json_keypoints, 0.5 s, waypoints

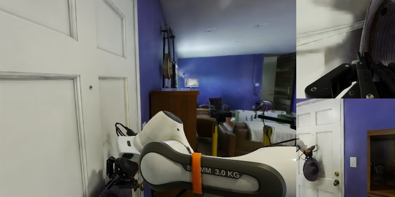R -279 448 -269, -15 63 -76, 12 -75 -65, 7. Camera -623 96 101, 87 47 -13, 47 -88 -3
{"arm": {"points": [-261.0, 372.0, -178.0, -280.9, 457.9, -260.6, -277.8, 437.5, -278.1]}}

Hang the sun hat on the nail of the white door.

{"arm": {"points": [-263.9, 379.7, -192.8, -283.7, 464.3, -276.2, -281.0, 449.5, -289.5]}}
